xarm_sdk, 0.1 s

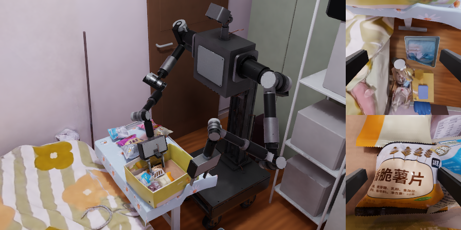R 547 158 68, 6 41 -91, 99 6 9, 75. L 494 441 188, 9 -19 -98, -99 -9 -7, 76. Camera 1212 1303 1316, -46 -69 -56, -83 56 0
right.set_servo_cartesian([547.1, 158.1, 68.3, 174.4, -23.9, 95.8])
right.set_gripper_position(782)
left.set_servo_cartesian([494.4, 441.4, 188.4, -175.8, -11.3, -85.4])
left.set_gripper_position(788)

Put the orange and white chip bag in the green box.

right.set_servo_cartesian([547.3, 157.9, 99.9, 174.3, -23.8, 95.7])
right.set_gripper_position(779)
left.set_servo_cartesian([494.7, 437.1, 187.7, -175.9, -11.6, -85.4])
left.set_gripper_position(783)
